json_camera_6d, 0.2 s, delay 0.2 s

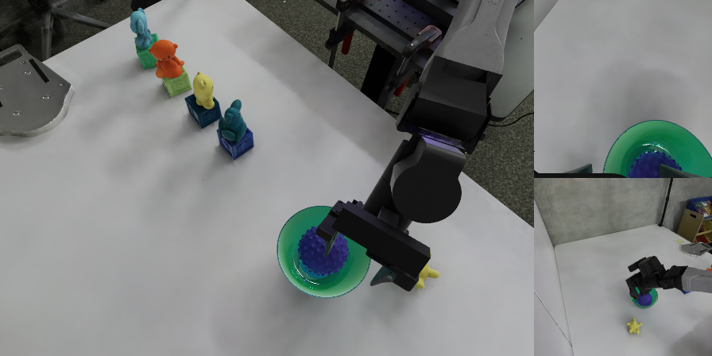R 123 124 494, -38 84 37, -83 -49 26, 71. Camera 627, -1 -45 -89
{"arm": {"position": [0.123, 0.124, 0.494], "rotation": [-0.408, 0.209, -0.889, -0.829, -0.494, 0.264], "gripper": 0.071}}

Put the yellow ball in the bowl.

{"arm": {"position": [0.174, 0.119, 0.457], "rotation": [-0.483, -0.030, -0.875, -0.686, -0.608, 0.400], "gripper": 0.074}}
